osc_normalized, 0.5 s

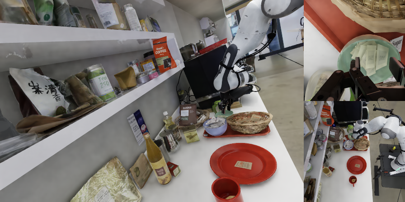R 564 -385 91, 24 -15 -96, 55 83 0, 52. Camera 391 630 548, 57 -80 -21, -80 -48 -36

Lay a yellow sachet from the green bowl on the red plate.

[0.002, -0.001, -0.001, 0.000, 0.000, 0.000, -0.17]
